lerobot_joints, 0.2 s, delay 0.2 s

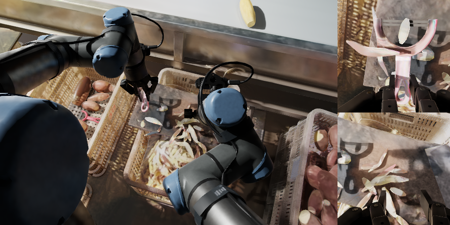R joints -42 -98 -124 -27 78 28, 499 -5 414, 40 12 -91, 28 -96 0, 48. L joints -77 -107 -106 -67 82 -3, 528 222 373, -15 -19 -97, 29 -95 14, 22. Camera 152 -1 1053, 44 15 -88, 30 -95 -1
{"right_j1.pos": -42.2, "right_j2.pos": -97.9, "right_j3.pos": -124.1, "right_j4.pos": -26.9, "right_j5.pos": 77.6, "right_j6.pos": 28.4, "right_grip.pos": 55, "left_j1.pos": -76.9, "left_j2.pos": -107.2, "left_j3.pos": -106.1, "left_j4.pos": -67.1, "left_j5.pos": 81.9, "left_j6.pos": -3.0, "left_grip.pos": 25}

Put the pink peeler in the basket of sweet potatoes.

{"right_j1.pos": -37.4, "right_j2.pos": -101.0, "right_j3.pos": -121.6, "right_j4.pos": -27.1, "right_j5.pos": 75.6, "right_j6.pos": 33.2, "right_grip.pos": 55, "left_j1.pos": -65.8, "left_j2.pos": -110.4, "left_j3.pos": -101.5, "left_j4.pos": -71.2, "left_j5.pos": 83.1, "left_j6.pos": 16.8, "left_grip.pos": 0}
